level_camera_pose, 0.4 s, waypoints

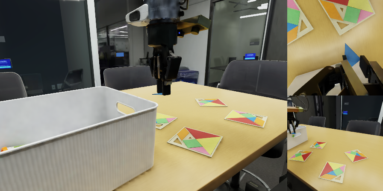R 52 102 445, 3 100 -4, 36 -4 -93, 28. Camera 273, 0 26 97, 100 2 0
R513525361503600496536496407028

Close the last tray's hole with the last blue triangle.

R533548369500600500579500439000
